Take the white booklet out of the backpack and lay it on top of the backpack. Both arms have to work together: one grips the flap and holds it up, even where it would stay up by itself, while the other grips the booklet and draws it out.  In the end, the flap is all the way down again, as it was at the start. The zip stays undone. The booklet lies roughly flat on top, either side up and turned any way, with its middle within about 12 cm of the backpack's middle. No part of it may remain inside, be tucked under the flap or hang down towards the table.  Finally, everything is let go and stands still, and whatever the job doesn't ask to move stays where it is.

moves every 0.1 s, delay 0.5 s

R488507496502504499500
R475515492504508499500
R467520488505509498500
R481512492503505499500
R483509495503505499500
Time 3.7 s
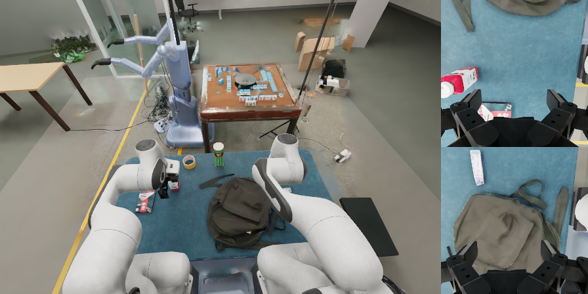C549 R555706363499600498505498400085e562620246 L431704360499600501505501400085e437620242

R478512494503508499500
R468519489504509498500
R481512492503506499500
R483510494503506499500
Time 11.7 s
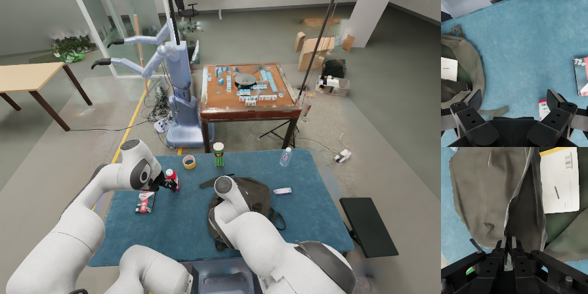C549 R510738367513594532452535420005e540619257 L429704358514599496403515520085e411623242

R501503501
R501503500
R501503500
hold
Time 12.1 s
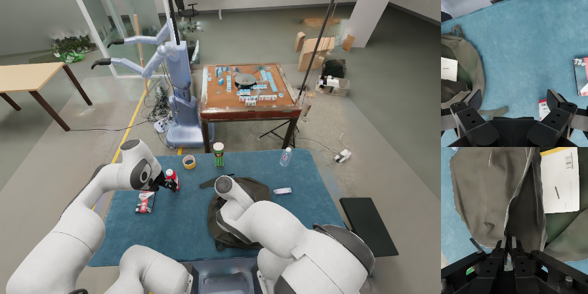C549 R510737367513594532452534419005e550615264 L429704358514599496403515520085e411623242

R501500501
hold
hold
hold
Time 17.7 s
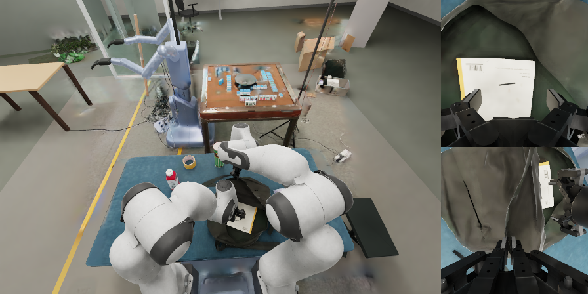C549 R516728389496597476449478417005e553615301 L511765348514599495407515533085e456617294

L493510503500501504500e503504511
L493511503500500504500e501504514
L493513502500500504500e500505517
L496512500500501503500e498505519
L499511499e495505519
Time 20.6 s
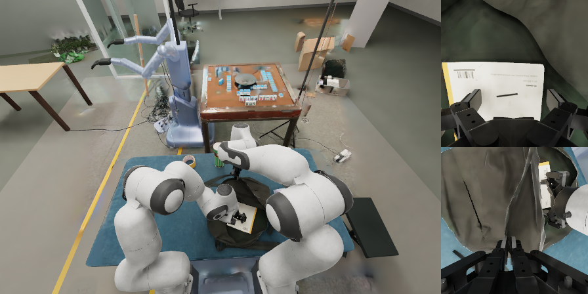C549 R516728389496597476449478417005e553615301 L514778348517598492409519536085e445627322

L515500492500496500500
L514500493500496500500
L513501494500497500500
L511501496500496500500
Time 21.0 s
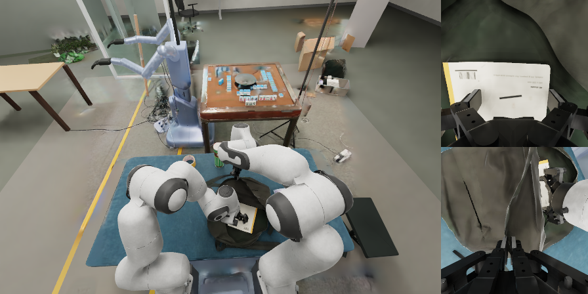C549 R516728389496597476449478417005e553615301 L517779347518598493407519533085e447628323

L509501496500496499500
L505499498499497496500
L504498498498497494500
L502496498496499491500
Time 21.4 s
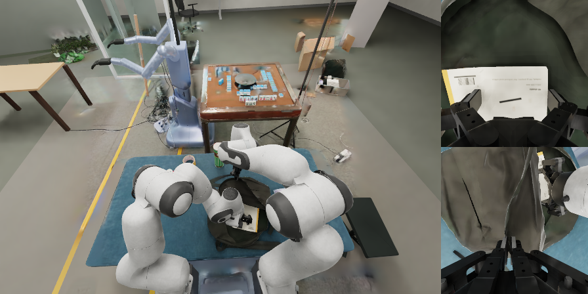C549 R516728389496597476449478417005e553615301 L522779345518598494406519528085e452628321

L502494499496501489500
L502491499494501486500
L502490498494501485500
L502489497493501485500
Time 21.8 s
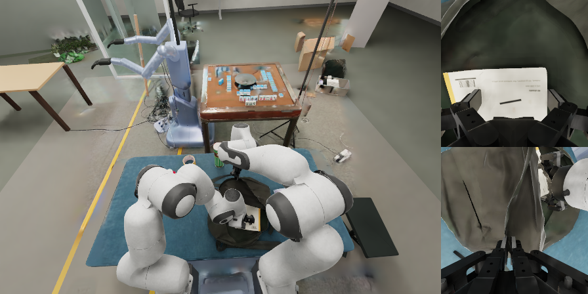C549 R516728389496597476449478417005e553615301 L525778344521598495405521523085e452628322

L502489496493501485500
L502489497494502485500
L501489497494502485500
L501490497494502485500
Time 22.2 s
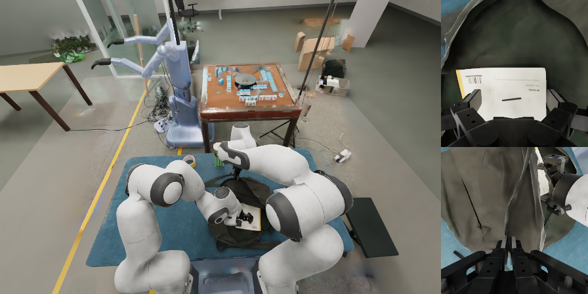C549 R516728389496597476449478417004e553615301 L525776344536593490410538521085e439633329

L501489497494503485500
L501490496494503485500
L501490496494502486500
L502491496495502487500
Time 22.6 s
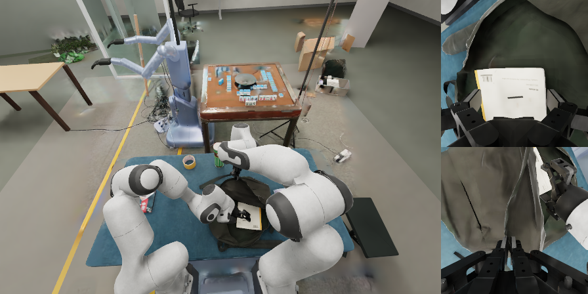C549 R516728389496597476449478417004e553615301 L525772344555581482420558518085e417644338

L503491494495502487500
L506491493496502489500
L507492492497501491500
L507495492498501495500
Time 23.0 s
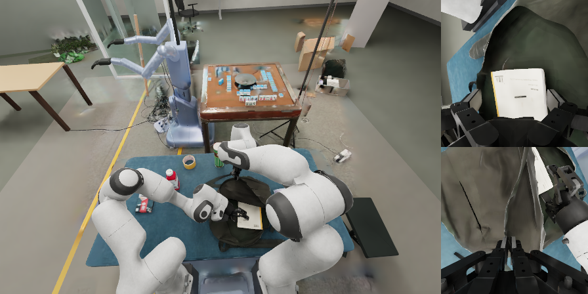C549 R516728389496597476449478417004e553615301 L525768344571566475435575515085e395662339

L508495491499501496500
L504498496
R501501499
R501501499
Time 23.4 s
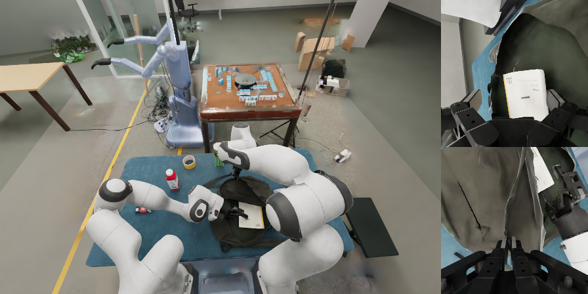C549 R516728389496597476449478417005e553615301 L525764343580552471449585512085e381679335

hold
hold
hold
hold
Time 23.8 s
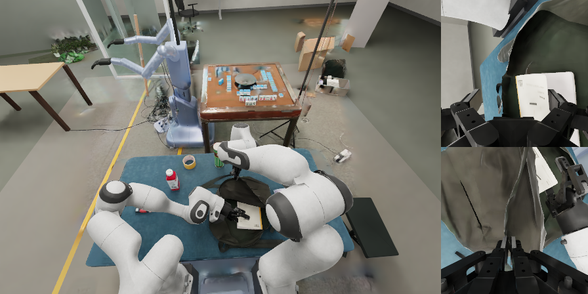C549 R516728389496597477448478417004e553615301 L528762341583548470453588511085e380683335

hold
L498503501500499501485
L496505502500498501485
L495506502500498500474
L496505501500499500482
L497505501500498500470
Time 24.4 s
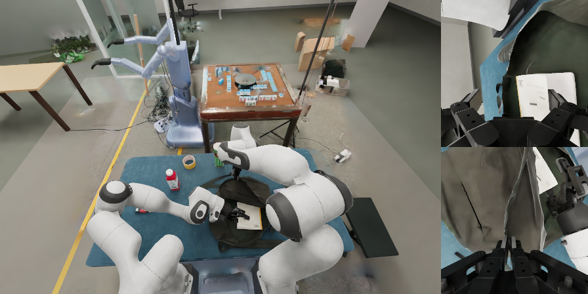C549 R516728389496597476449478417004e553615301 L528762341583548470453588511085e380683335

L498506501500498500476
L498506500500498500471
L499505500500498499480
L498503500500498499475
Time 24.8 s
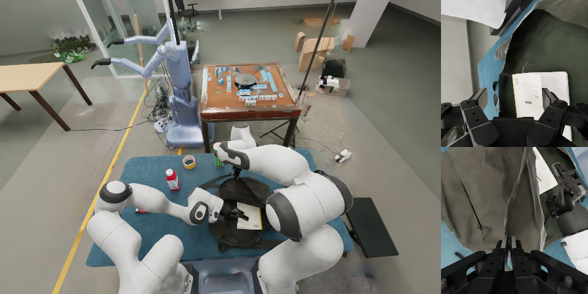C549 R516728389496597476449478417004e553615301 L526764341583548472452587510067e379683335

L497504500499498499484
L496504501500499500474
L497504501500498500480
L499501500500499500488
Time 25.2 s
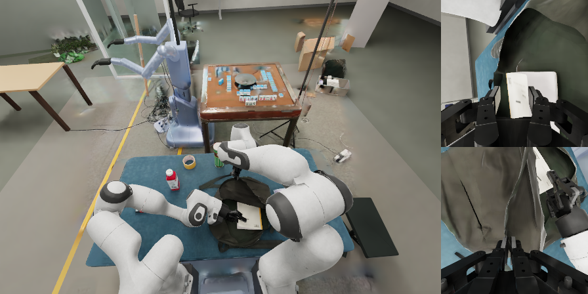C549 R516728389496597476449478417004e553615301 L525767342583549474452587509034e379684335

L500499501500500500491
L500499501500500500492
L500499501500500500492
L500499501500500500492
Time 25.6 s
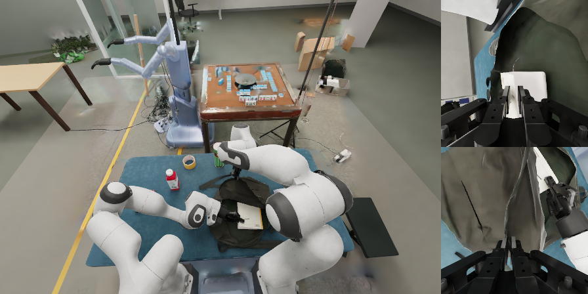C549 R516728389496597477449478417004e553615301 L523769342584548476452587507011e378685334

hold
hold
hold
L500490503494499495492
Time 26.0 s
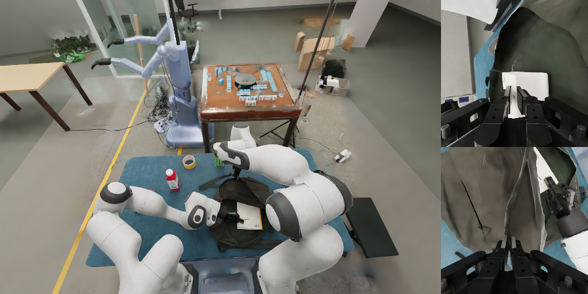C549 R516728389496597476449478417004e553615301 L523769342584548477452587506008e377687333

L500482505487498490492
L497477506484498487492
L495480503485499488493
L494479499484499492494
L492478496482499494495e487508480
L484477490482499495500e484497475
L479477486482499495500
L475478483481499496500
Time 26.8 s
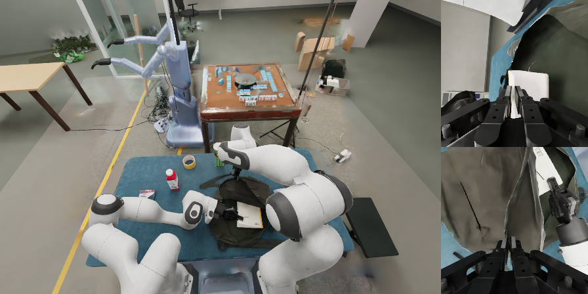C549 R516729389496597477449478417004e553615301 L522762344591532472464593489006e369698323

L473478483481499496496
L474481485482499497496e486482467
L476482488482498497496e489478472
L482484494481499498496
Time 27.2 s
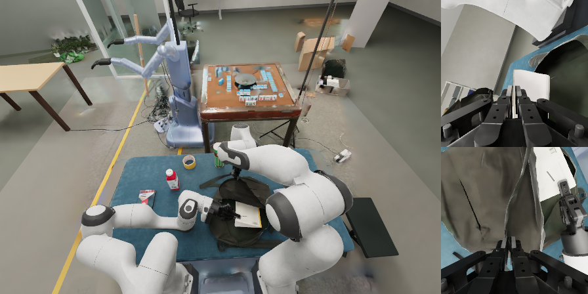C549 R516729389496597476449478417004e553615301 L518753342594516469473590465004e362702312

L487483498481499498496
L490483503481499499496
L490483505481498499496
L492484507481498500496
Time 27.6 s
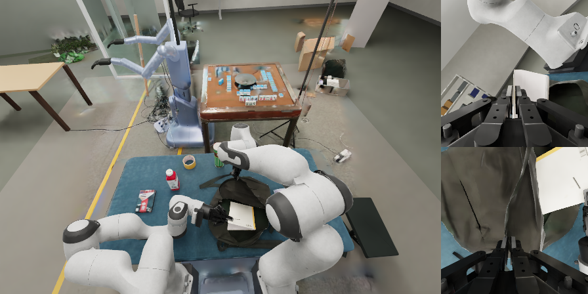C549 R516728389496597476449478417004e553615301 L507745336595501468479578441004e356699297

L494485509480498500496e500484497
L496485511481498501496e501483501
L497486511482498502496
L497486513482498502496
